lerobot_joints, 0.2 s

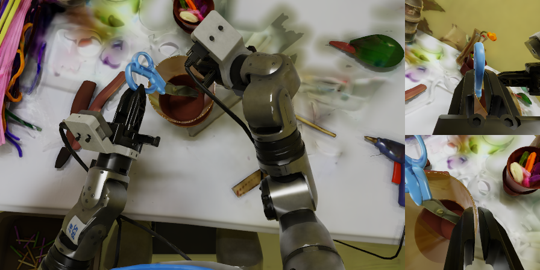R joints -51 -8 7 1 -27 69 67, 346 -31 117, 36 58 -73, 78 -62 -10, 6. L joints 2 22 -21 -33 -46 6 23, 289 66 151, 96 -27 -8, -18 -81 56, 10. Camera 147 -2 704, 13 -6 -99, -1 -100 6
{"right_j1.pos": -50.6, "right_j2.pos": -8.4, "right_j3.pos": 7.3, "right_j4.pos": 1.1, "right_j5.pos": -27.2, "right_j6.pos": 68.8, "right_j7.pos": 67.5, "right_grip.pos": 7, "left_j1.pos": 2.3, "left_j2.pos": 21.6, "left_j3.pos": -21.2, "left_j4.pos": -33.2, "left_j5.pos": -45.8, "left_j6.pos": 5.7, "left_j7.pos": 23.5, "left_grip.pos": 12}

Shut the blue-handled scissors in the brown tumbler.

{"right_j1.pos": -50.6, "right_j2.pos": -8.4, "right_j3.pos": 7.3, "right_j4.pos": 1.1, "right_j5.pos": -27.2, "right_j6.pos": 68.8, "right_j7.pos": 67.5, "right_grip.pos": 0, "left_j1.pos": -2.5, "left_j2.pos": 30.9, "left_j3.pos": -14.5, "left_j4.pos": -32.9, "left_j5.pos": -58.8, "left_j6.pos": 13.1, "left_j7.pos": 17.0, "left_grip.pos": 0}
